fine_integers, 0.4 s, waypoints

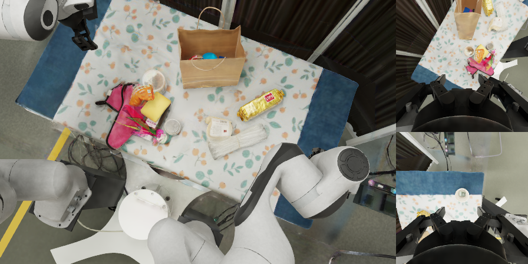R 332 -468 234, 0 0 -100, -100 -4 0, 85. L 450 254 355, 9 -15 -98, -85 -53 1, 85. Camera 149 -208 1248, 17 8 -98, 40 -92 -1
33181,-46796,23355,-22674,21741,-25,8464,45031,25438,35496,26566,-14804,2306,8478

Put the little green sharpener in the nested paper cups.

33126,-46715,23482,-22645,21731,-49,8460,45059,25438,35491,26567,-14809,2301,8471
